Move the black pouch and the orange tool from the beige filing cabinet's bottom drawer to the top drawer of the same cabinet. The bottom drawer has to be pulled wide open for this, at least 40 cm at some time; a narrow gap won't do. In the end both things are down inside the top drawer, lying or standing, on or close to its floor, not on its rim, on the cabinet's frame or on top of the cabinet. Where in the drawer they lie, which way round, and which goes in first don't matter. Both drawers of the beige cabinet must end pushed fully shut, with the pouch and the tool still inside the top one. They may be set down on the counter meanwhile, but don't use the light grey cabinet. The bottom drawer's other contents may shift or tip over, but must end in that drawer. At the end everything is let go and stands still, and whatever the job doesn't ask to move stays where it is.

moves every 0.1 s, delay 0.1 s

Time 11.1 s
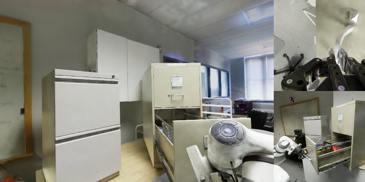C499 R582584388534568565495432573012e641543255

R499506475496499502490
R499506475496499502490
R499506475496499502490
R499506474496499502490
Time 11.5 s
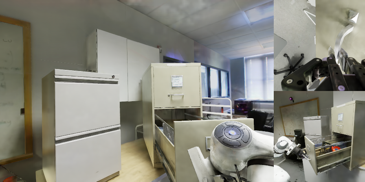C499 R583584385534568565495432573012e643547254

R499506475496499502490
R499506478496499502490
R498506482496499502490
R498506484496499502490
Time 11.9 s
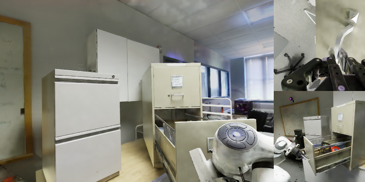C499 R583584382534568565495432573012e646549254

R498506485496499502490
R498506485496499502490
R498506485496499502490
R498506485496499502490
R498506485496499502490
R498506485496499502490
R498506485496499502490
R498506485496499502490
R498506485496499502490
R498506485496499502490
R499503493498500501519
R501500500500500500519
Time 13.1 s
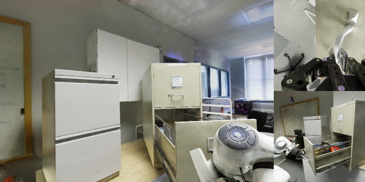C499 R583584382534568565495432573012e646550254

R497490492500500500518
R493481484499500500510
R490466478498500501500
R490457473495499501500
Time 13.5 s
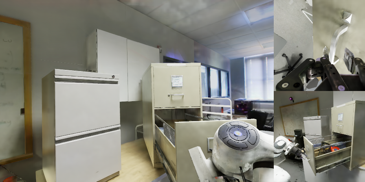C499 R581579380534566568494430571031e646550254

R492446476492497501500
R494437480489496500500
R496431486486495500500
R497428492485495500500e474464510
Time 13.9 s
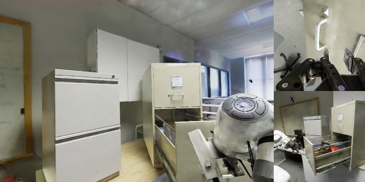C499 R579560375530567568492431572031e645548254

R497426498484495500500e469456514
R496426501483495500500
R497428511482494500500
R497431520481494501500
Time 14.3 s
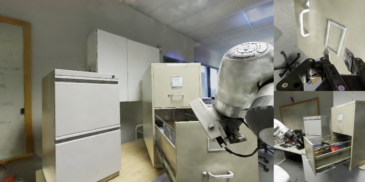C499 R579539375527571565490435576031e640540257

R499448530481494501511
R501463538482496501511
R502475541483496501509e469455542
R502485531486497500500
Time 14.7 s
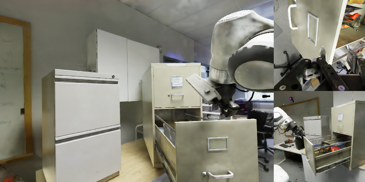C499 R580522386523579557487445582042e633526267

R504493531487497500511
R505498532488498501510
R506501536488498502508
R505502530489497502500
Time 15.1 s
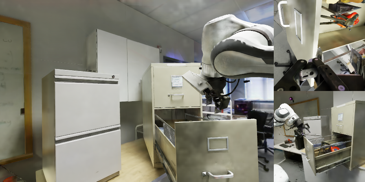C499 R582520397524583550488451586052e628518276

R504504534490497502509
R504505537491497503509
R505506542491497503506
R503505536492497503500
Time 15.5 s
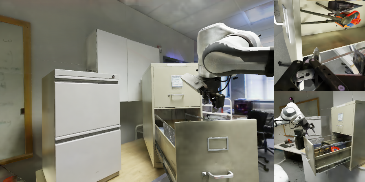C499 R584521406523586545489456589061e625514283

R503505538492497503509
R502505540492497503509
R503506544492497504509
R502505536493496504500
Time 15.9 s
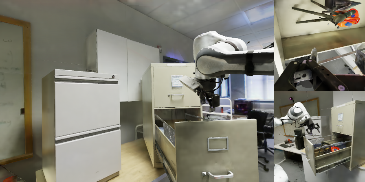C499 R587523419523589540490461592070e621510293

R502508538493496504510
R502510539492496504510
R503512542492497505508
R501510535492497505500
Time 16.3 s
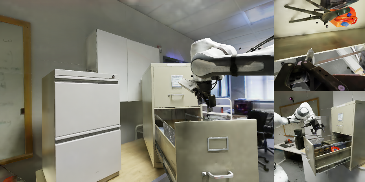C499 R590525429522590536490465593080e618507301

R501514536492497505500
R501517537492497505500
R502521540491497506500
R501518533492497505500
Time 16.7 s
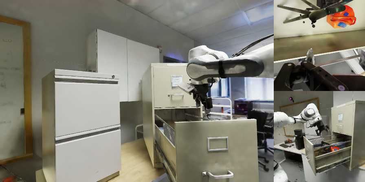C499 R592531441520593530492471595080e614505312

R501521532492497506500
R501525531492497506500
R501529532491497507500
R501524527493497506500
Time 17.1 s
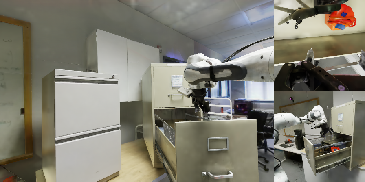C499 R594539450518596523494478597080e612505322

R501526527492497506500
R500529526492497507500
R500533527491497507500
R500528523493497507500
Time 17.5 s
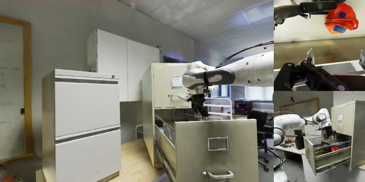C499 R596547456516597517495483598080e609506329

R500529524493497506500
R499527523493497507500
R499525522494497507500
R499522521494498506500
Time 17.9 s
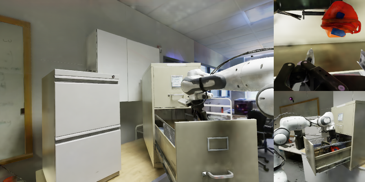C499 R598558463512599510496491599080e607508339

R498517517496498505500
R497513514496497505500
R496510511497497505500
R496507509497497506500
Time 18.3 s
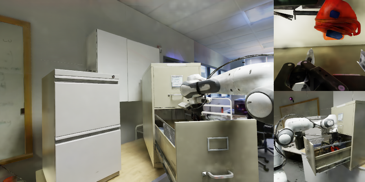C499 R599563468512599506497494600080e606510345

R496506508497497506500
R496506507497497505500
R496506506497497505500
R496506505497497505500
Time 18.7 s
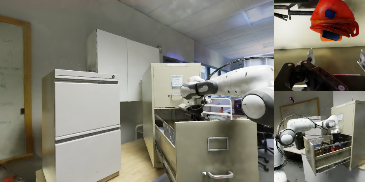C499 R599566470510599505497495600080e605511347

R496504504497497505500
R496502503497497504500
R495500501498497504500
R495498499498497504500
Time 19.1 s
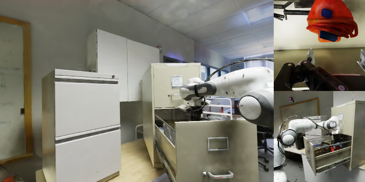C499 R600568471510599504497496600080e605512349

R495498498498497504500
R495497498498497504500
R495498498498497504500
R496498497498498504500
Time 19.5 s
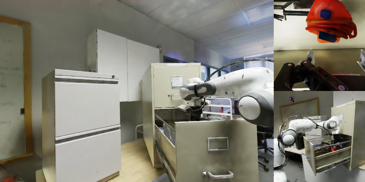C499 R599567471509600504496496600080e605512350

R498499497498499502500
R499500498
hold
hold
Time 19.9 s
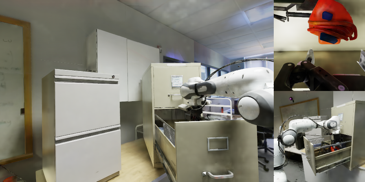C499 R598567471506600503495497600080e605512350

hold
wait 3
R499507499499501501500
R498515498
R498522498498501502500
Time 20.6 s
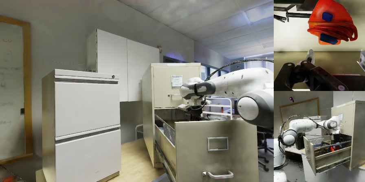C499 R598568471506600502495498600080e605513351

R498527497498502502500
R499529498499502502500
R499530499
R499530501
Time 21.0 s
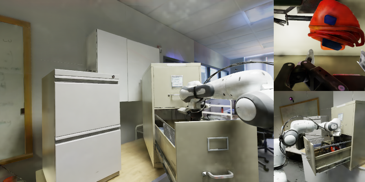C499 R597574470505600498496502600080e605513352

R499530500502502501500
R499529500
R499528500
R499525500502502501500
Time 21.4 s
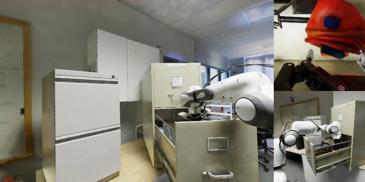C499 R597582470504600497496503600080e605513352

R499523500503502501500
R499516500503502501500
R499511500503501501500
R498506500503501501500
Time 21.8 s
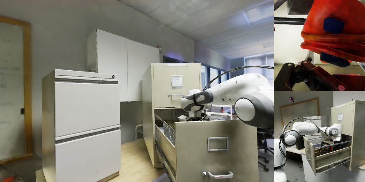C499 R598587470504600497496503600080e605513353

R498504500503501501500
R498504500503501501500
R498504500503501501500
R499503498502501501460
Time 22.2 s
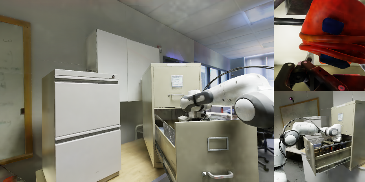C499 R597588471504600498496502600080e605513352

R499501497501501500460
R499499496501501500460
R499498497501501500460
R499500498500501500460
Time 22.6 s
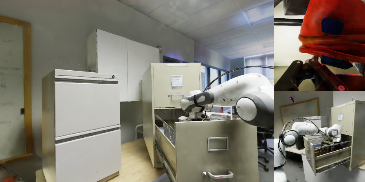C499 R598588471503600500496501600058e605513351

R499501498500501500460
R499501499499500499460
R499501499499500499460
hold
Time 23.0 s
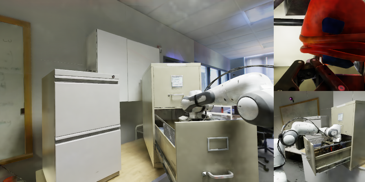C499 R597588470503600500497500600058e605512351

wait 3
R503494500
R506488501
R508478502500500499490
R510469503501500498490
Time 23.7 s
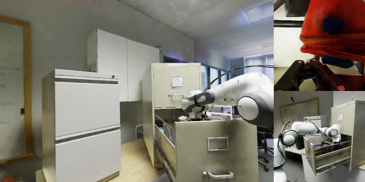C499 R597588470503600500497501600058e605512351

R511460505
R512453507503500498490
R511457507503500498490
R510465506503500498490
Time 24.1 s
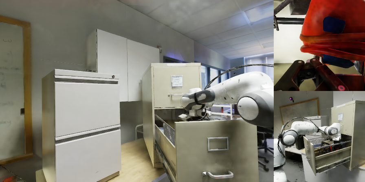C499 R598583470504600499497501600058e605512351

R509473506503500498490
R508479505
R508480505
R508480505
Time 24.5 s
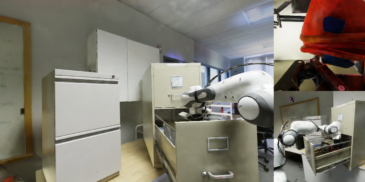C499 R598580470505600500497500600058e605512350

R507482504
R505486503
R503493502
R501499501
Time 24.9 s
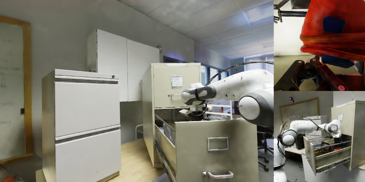C499 R600576471505600502498498600058e606512350

R500502501
R500503501
R500503501
R500503501
R500503501
R500502501
hold
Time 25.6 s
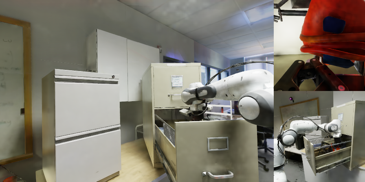C499 R600576471506600502498499600058e606512350

hold
hold
hold
Re493501500
Re486501500
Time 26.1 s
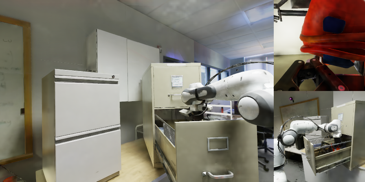C499 R600576471506600501498499600058e605512350

Re478502501
R495501500e472504501
R495502501e464506501
R498502501e457509502
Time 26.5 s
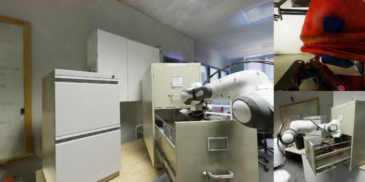C499 R600576471505600502497498600058e598513350

R502500500e452513503
R504498500e450516505
R504495500e450520506
R504494501e451523508
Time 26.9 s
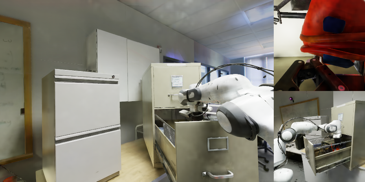C499 R599577471504600501497499600058e587516351

R503492501e453526510
R502492501e464523509
R502494501
R502496500
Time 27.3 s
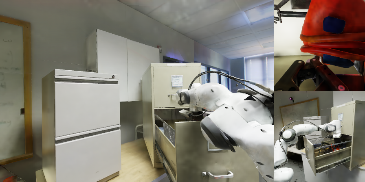C499 R600577471506600501497499600058e575522353

R502498499
R502497498500500504490
R501497498500500504490
R501498498500500504490
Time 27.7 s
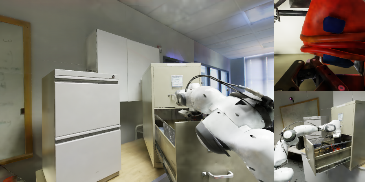C499 R600576472508600502497499600058e572525354

hold
R498500499
R497501499
R497502500
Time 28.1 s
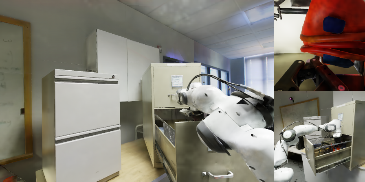C499 R601575471506600502497498600058e573524354

R497503500
R498503500
R500502500
hold
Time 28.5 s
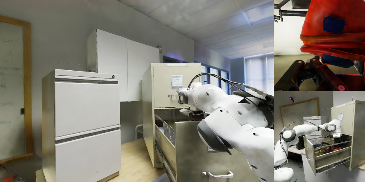C499 R600576471505600502496499600058e573524354

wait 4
R498487503502500499490
R495474505504499499490
R488452507507498499490
R482434507509497499490
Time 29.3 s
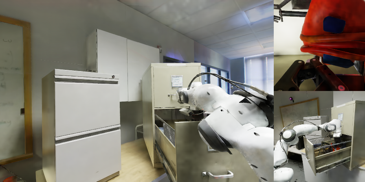C499 R599572472504600504495496600058e574523353

R473423502509497499490
R466420495509497500490
R458424488508497500490
R452430484507497499490
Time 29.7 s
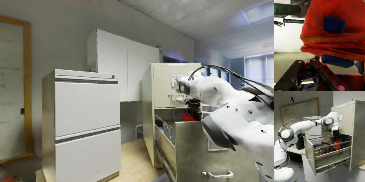C499 R590550474501599515490485598058e577520351

R446438479506497499490
R443443476506497498490
R440448473505498498490
R439450472505498498490
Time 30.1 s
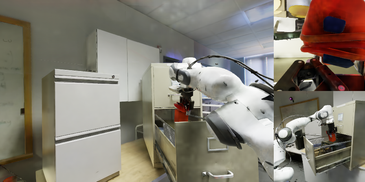C499 R574533468498598522485478597058e578518346

R444459474504498498490
R449468477504499498490
R453475480503499498490
R465483485502500498490
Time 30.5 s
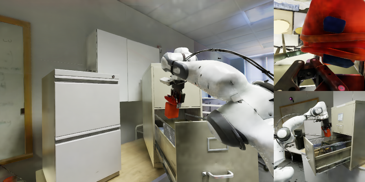C499 R560523462496597525482475595058e577517344

R463489485502500498490
R458493486502500498490
R450496484502499498490
R456498486
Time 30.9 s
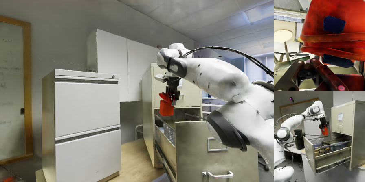C499 R551519458496596526481473594058e575517343

R455504487501499497490
R454510488500499497490
R450514488500499497490
R457513490
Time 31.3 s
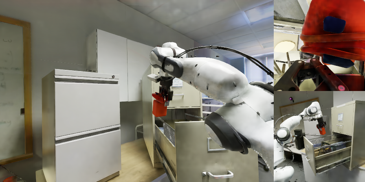C499 R539520454495596526478473594058e573518341

R457517490500500497490
R457521491499500497490
R453526491499500497490
R461523493
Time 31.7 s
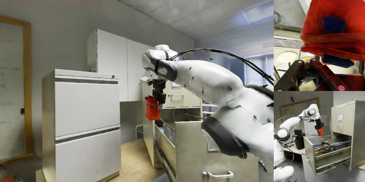C499 R527525450496597524475476594058e569520340

R461526493499500497490
R461529494
R458533494499499498490
R465529496
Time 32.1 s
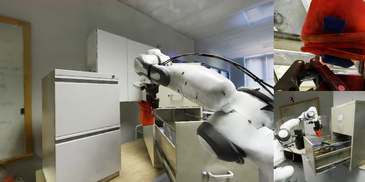C499 R519531448498598522473478594058e565522339

R464532497499500498490
R463534498
R461538498499500499490
R467532500
